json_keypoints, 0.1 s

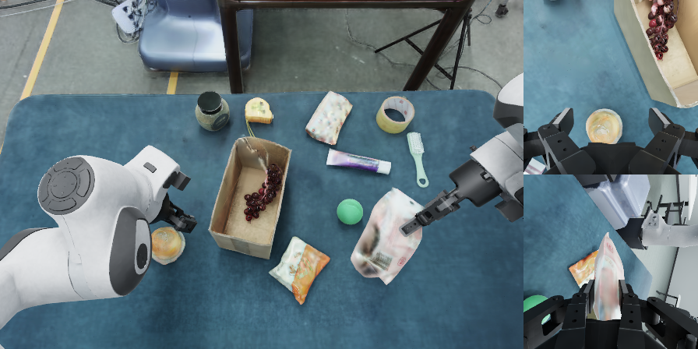R 423 -291 223, -45 68 -58, -34 46 82, 27. L 458 175 180, 22 -11 -97, -55 -83 -3, 85. Camera 248 -17 867, 39 2 -92, 3 -100 0
{"right": {"points": [477.9, -372.8, 292.8, 431.4, -302.4, 204.2, 415.2, -280.5, 242.6]}, "left": {"points": [430.8, 188.5, 296.3, 428.9, 131.5, 178.5, 486.5, 218.7, 181.8]}}

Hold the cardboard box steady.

{"right": {"points": [474.1, -387.3, 276.5, 425.1, -314.9, 191.1, 409.5, -294.4, 230.3]}, "left": {"points": [437.7, 200.0, 294.3, 428.0, 145.0, 175.8, 494.0, 226.4, 179.0]}}
